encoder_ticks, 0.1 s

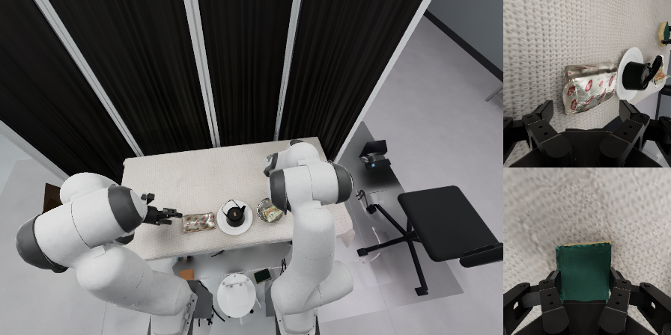R joints 15 27 -16 -127 16 153 53, 542 -274 29, 0 0 -100, -93 38 0, 55. L joints -12 4 39 -157 -57 125 24, 319 277 83, 10 -69 -71, 8 -71 70, 85. Camera -81 -47 1133, 55 -3 -84, -2 -100 2
2215,2360,1866,598,2233,3785,2654,55,1916,2093,2493,256,1400,3465,2326,85

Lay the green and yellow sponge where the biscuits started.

2216,2353,1866,585,2233,3798,2653,55,1929,2002,2507,227,1485,3473,2246,85
